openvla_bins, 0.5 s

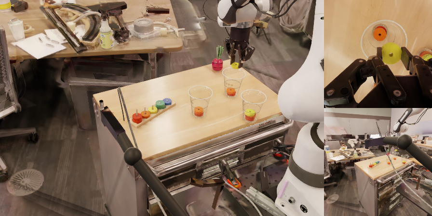R 298 -178 1518, 1 81 59, 70 42 -58, 36. Camera 913, 0 -80 -59

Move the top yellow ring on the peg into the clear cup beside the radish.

128 128 128 128 128 128 76
